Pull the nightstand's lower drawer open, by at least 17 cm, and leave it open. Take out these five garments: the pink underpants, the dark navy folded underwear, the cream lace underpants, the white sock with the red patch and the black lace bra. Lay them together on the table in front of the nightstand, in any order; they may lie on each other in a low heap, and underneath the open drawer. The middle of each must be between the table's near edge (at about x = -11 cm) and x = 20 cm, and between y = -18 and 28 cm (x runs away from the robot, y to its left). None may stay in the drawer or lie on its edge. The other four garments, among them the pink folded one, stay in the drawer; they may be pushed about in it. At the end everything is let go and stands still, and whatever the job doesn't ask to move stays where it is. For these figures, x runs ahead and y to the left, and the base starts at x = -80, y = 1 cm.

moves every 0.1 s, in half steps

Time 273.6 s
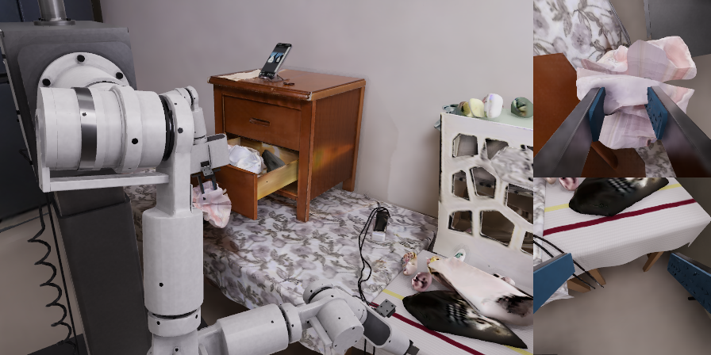C524 R575675416561569538554498416094e469619347 L458646532511599507408513463031e399593564 E523546

L504568531502468492500e456538491
L500592543504458488500e437548489
L487604552507456488500e425552486
L477604559509460489500e423548482
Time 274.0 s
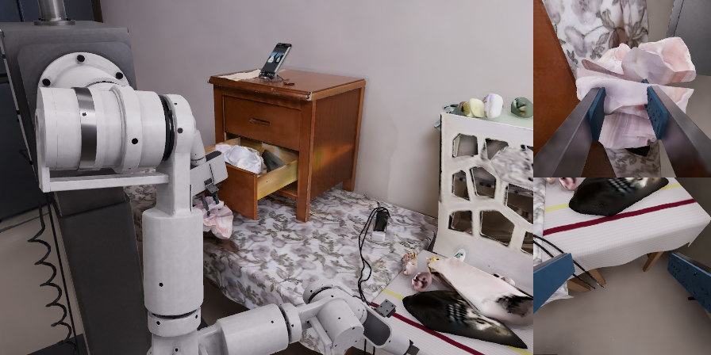C524 R575675416561569538554498416094e469619347 L457665541517597515425522438030e387602562 E523546

L471592553509468489500e427540485
L469574543509476492500e439530486
L477544527507486496500e463516491
L491516508e486506497
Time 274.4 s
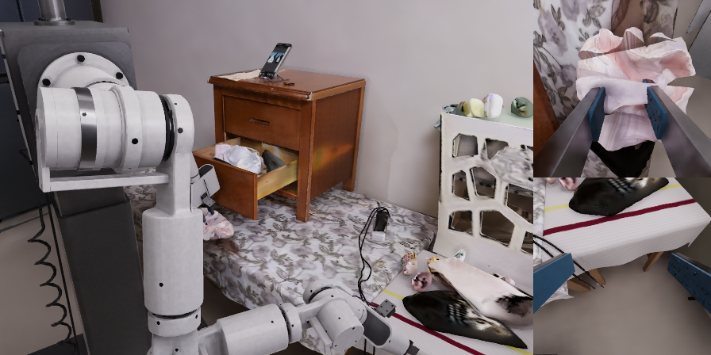C524 R575675416561569538554498416094e469619347 L453678549520595523437530428030e376608559 E523546

L497504499
hold
hold
hold
hold
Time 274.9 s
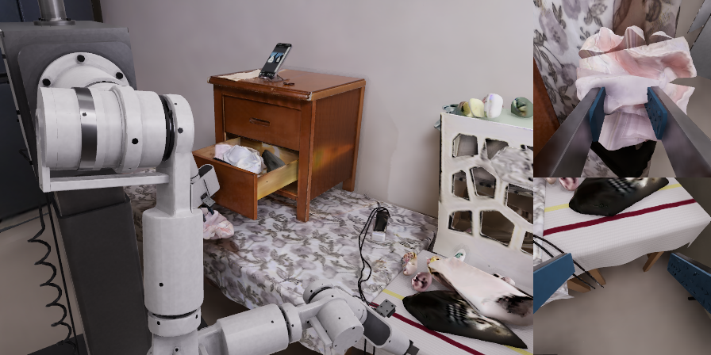C524 R575675416561569538554498416094e469619347 L453678550520595523437530428030e376608559 E523546

L500500500500500500540
L500500500500500500540
L500500500500500500530
L500500500500500500516
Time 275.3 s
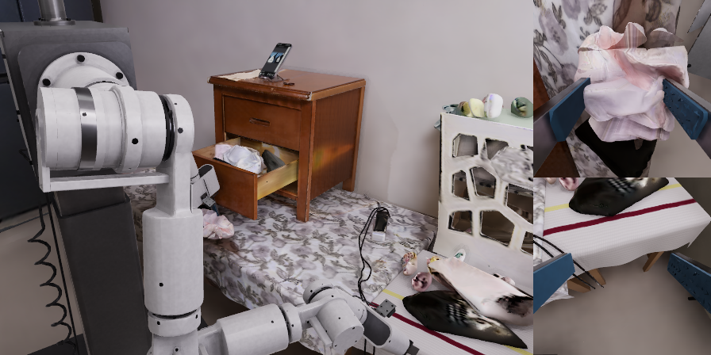C524 R575675416561569538554498416094e469619347 L453678549520595523437530428069e376608559 E523546

hold
hold
hold
hold
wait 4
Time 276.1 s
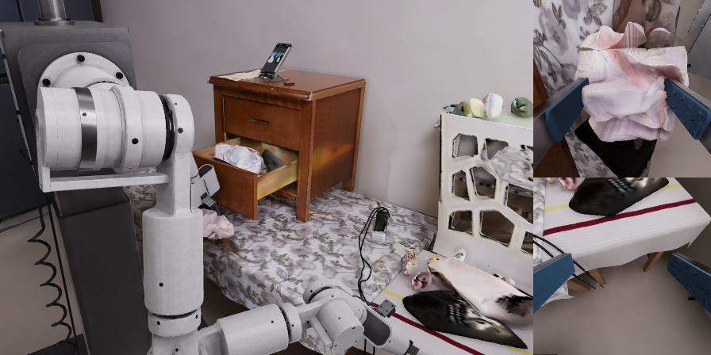C524 R575675416561569538554498416094e469619347 L453678549520595523437530428071e376608559 E523546

L500498500499502503500e502498503
L499490498497512507500e511492509
L497480495496524512500e519482521
L493470490495534518500e531474527
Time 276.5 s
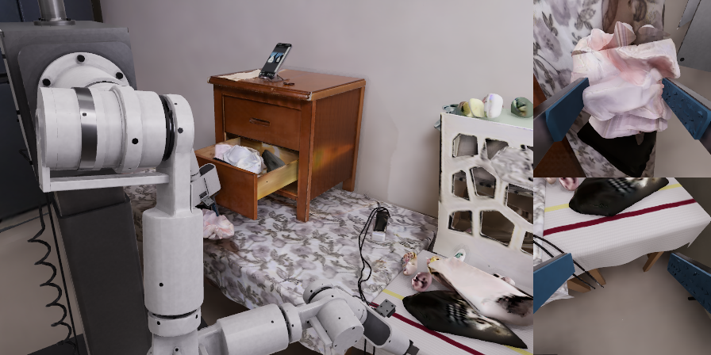C524 R575675416561569538554498416094e469619347 L452676548515597518427524436071e378605562 E523546

L489462488493542522500e536468531
L485454486490548524500e539462532
L482446484489550522500e538458535
L479442483489550520500e537456533
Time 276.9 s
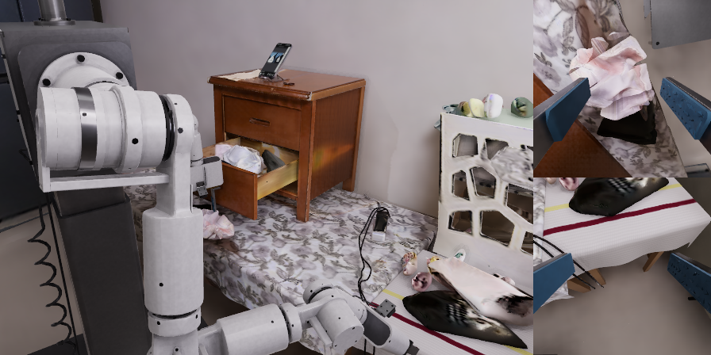C524 R575675416561569538554498416094e469619347 L448666544504600507406506466071e386598569 E523546

L479442487489550520500e535456530
L480448489490544517500e528462524
L483460492492532510500e520470518
L489476495495520506500e511482512
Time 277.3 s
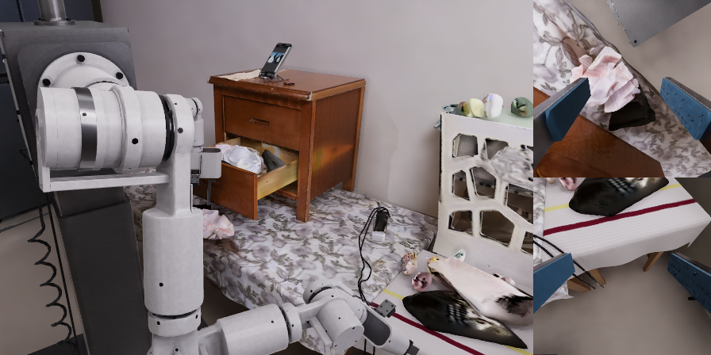C524 R575675416561569538554498416094e469619347 L444656542495600501400495495071e391591573 E523546

L496492498498508504500e507494503
hold
hold
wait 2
L501488512500504500500e501490509
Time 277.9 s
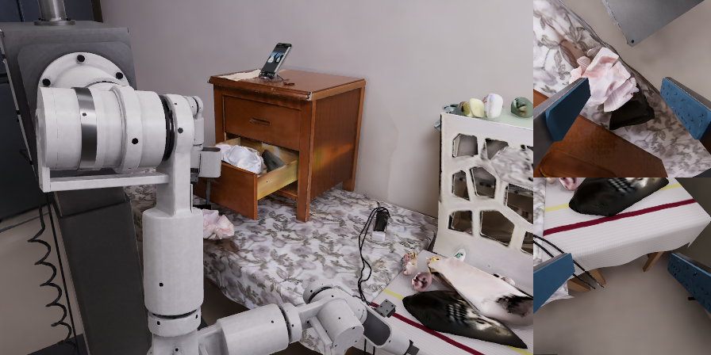C524 R575675416561569538554498416094e469619347 L443655542493600500400493498071e392588575 E523546

L507458536497512502500e509460530
L515422562495518503500e516426552
L521392573491522501500e514402560
L519380564489522498500e508396558
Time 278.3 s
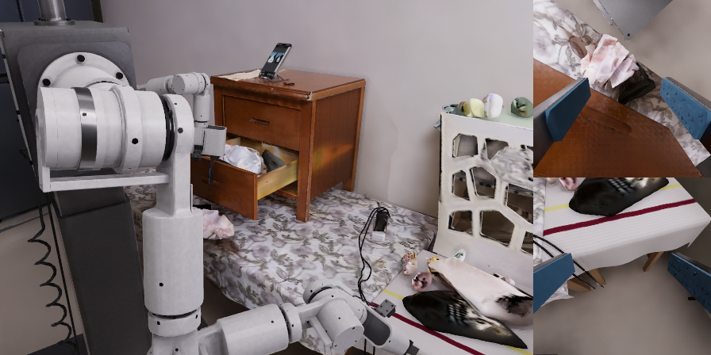C524 R575675416561569538554498416094e469619347 L446637554492600496401492514071e394574584 E523546

L515390550489518495500e500408546
L511424531492512496500e499440527
L505468511e501476509
L501494502
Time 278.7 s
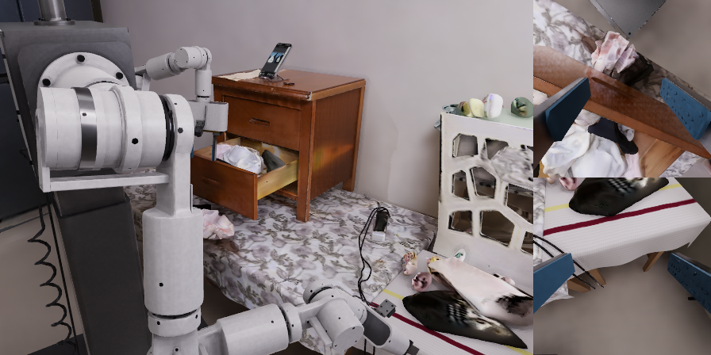C524 R575675416561569538554498416094e469619347 L449623560494600492402496520071e393562590 E523546

hold
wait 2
L508500519503490501500e501498502
L530502566506464498500e496492505
L547504623508436494500e490486510
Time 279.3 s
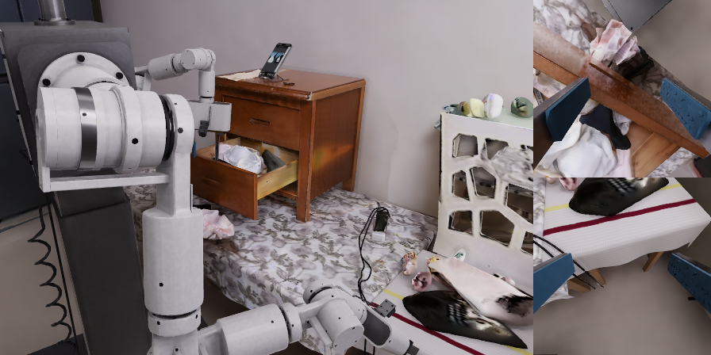C524 R575675416561569538554498416094e469619347 L452625570495600494400495502071e393562590 E523546

L540502662511418495500e486482512
L522502671511416495500e488482511
L503502643508432497500e490486510
L494502591504458499500e495490506
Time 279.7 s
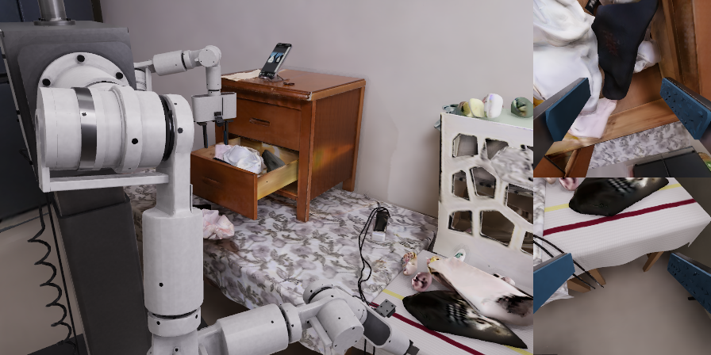C524 R575675416561569538554498416094e469619347 L455626602499600499414499449071e391559593 E523546

L496502537502484499500e497496502
L499500506
hold
hold
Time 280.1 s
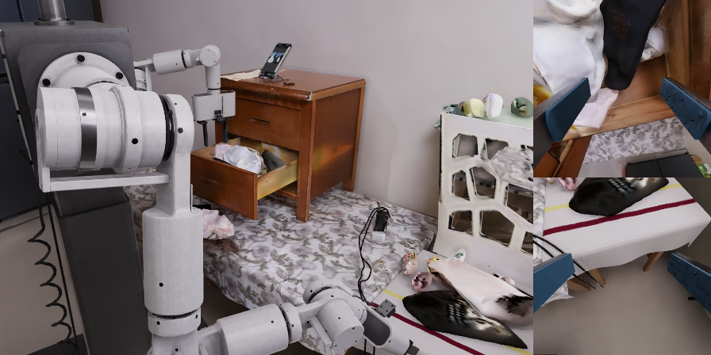C524 R575675416561569538554498416094e469619347 L455625605499600500416500446071e390558593 E523546

hold
L498512497501500502495
L497524495501502502495
L498518497
L496518498
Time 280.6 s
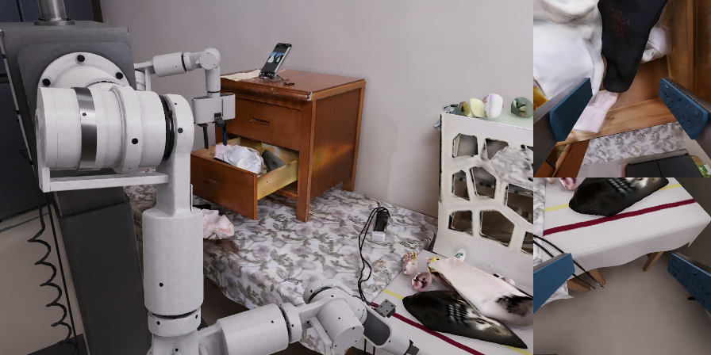C524 R575675416561569538554498416094e469619347 L455628604500600500416500446067e390560593 E523546

L495524496
L498518497
L499518498
L500524500
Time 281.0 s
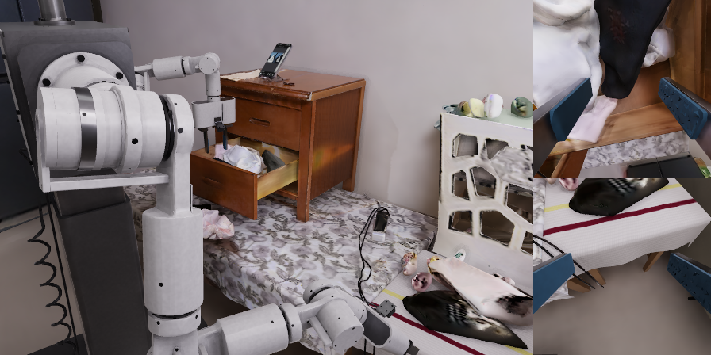C524 R575675416561569538554498416094e469619347 L455632603500600500416500446067e389562592 E523546

L500518500
L500518500
L500526500
L498520501
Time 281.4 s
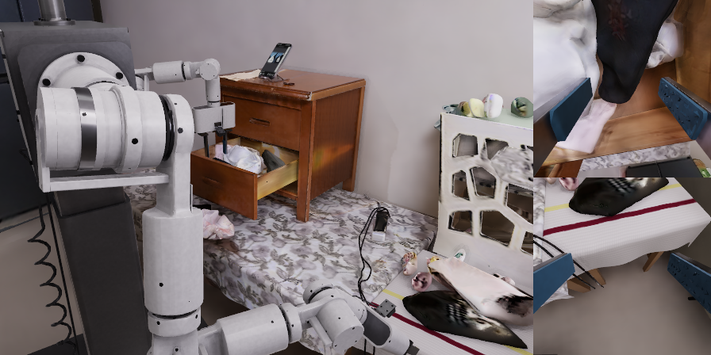C524 R575675416561569538554498416094e469619347 L454637604500600501416500446067e389564592 E523546

L509508506
L521502513
L514500507
L516498509
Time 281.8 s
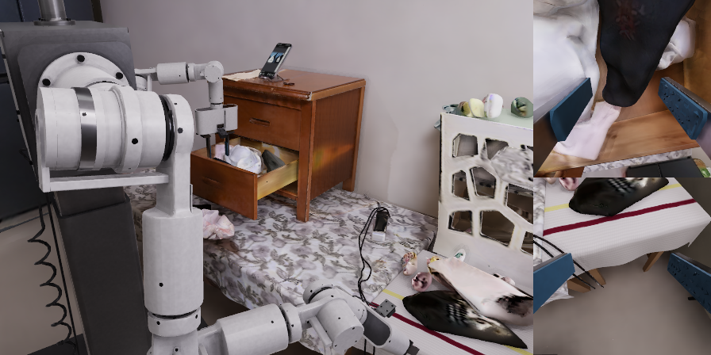C524 R575675416561569538554498416094e469619347 L457639605499600500416499446067e392563590 E523546

L522500514
L516498509
L506498501
hold
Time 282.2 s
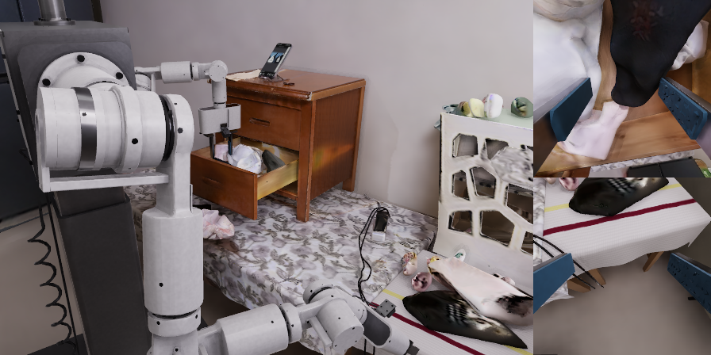C524 R575675416561569538554498416094e469619347 L459638607499600500416499446067e394562589 E523546

L492504496
L484506491
L489516495
L497526499
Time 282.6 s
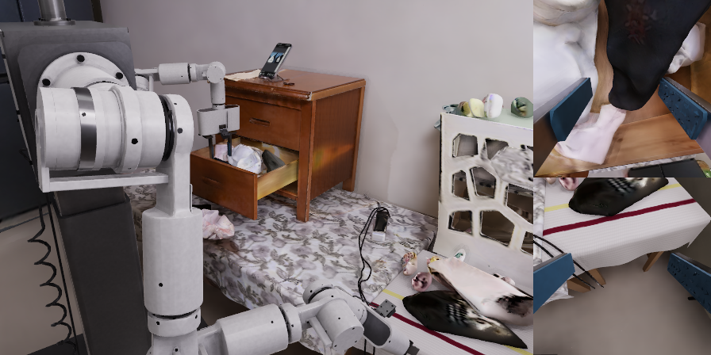C524 R575675416561569538554498416094e469619347 L459640606500600500416500446067e393564590 E523546

L497516499
L499516498
L500524500
L500516500
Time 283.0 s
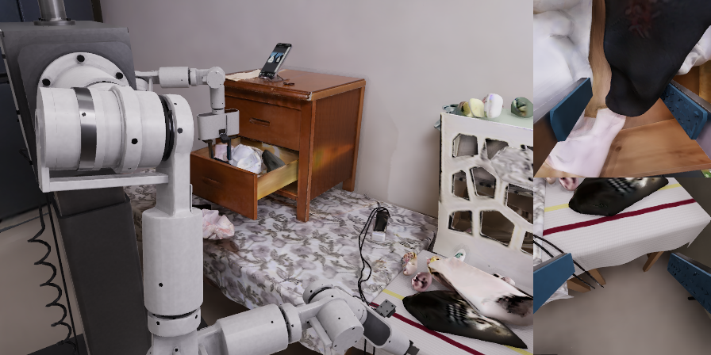C524 R575675416561569538554498416094e469619347 L458644606500600501416500446067e392565589 E523546

L502516499
L500524500
L499516498
hold
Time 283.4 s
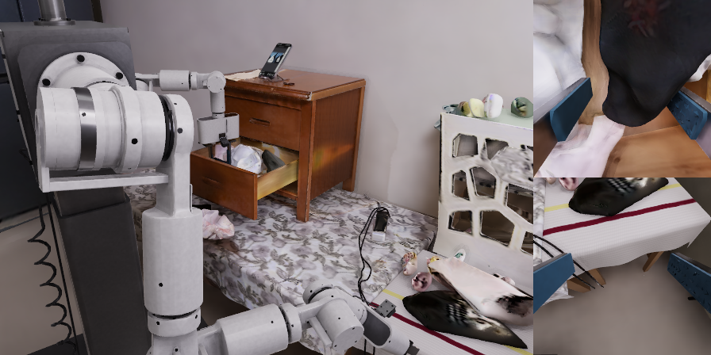C524 R575675416561569538554498416094e469619347 L458647606500600500416500446067e392567589 E523546

hold
L500500500500502500495
L500500500500502500495
L500500500500500500490
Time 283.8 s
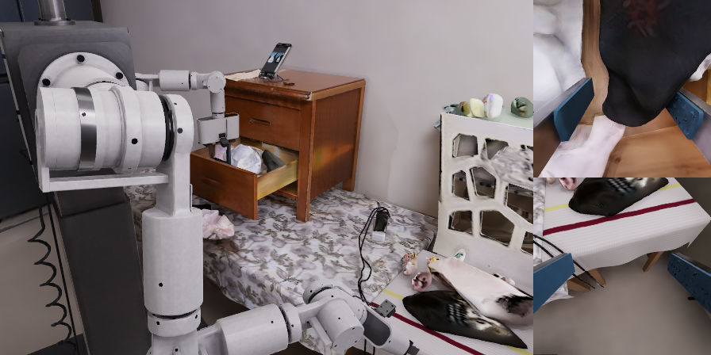C524 R575675416561569538554498416094e469619347 L458647606500600500416500446061e392567589 E523546

L500500500500500500490
L500500500500500500490
L500500500500500500490
L500500500500500500490
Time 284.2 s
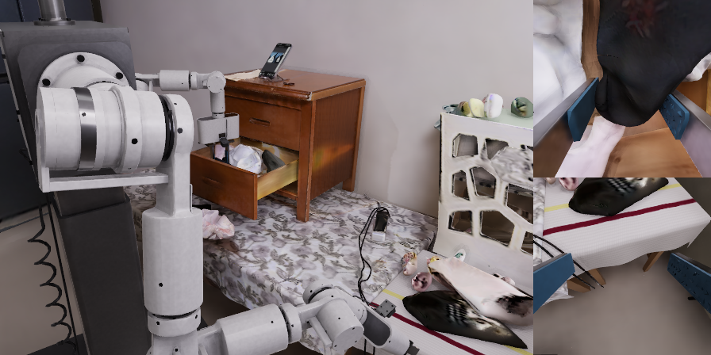C524 R575675416561569538554498416094e469619347 L458647606500600500416500446050e392567589 E523546

L500500500500500500490
L500500500500500500495
L500500500500500500495
L501490502500500500490
